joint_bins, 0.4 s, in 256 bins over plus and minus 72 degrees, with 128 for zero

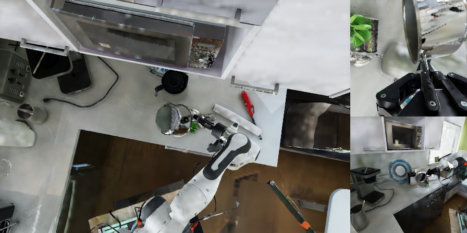R joints -52 31 -14 -90 73 87 -49, 511 -450 171, 74 57 -35, 12 41 91, 5. Camera 375 -294 1467, 13 -4 -99, -29 -96 0

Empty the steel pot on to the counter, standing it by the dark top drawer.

142 104 127 109 114 154 126 0
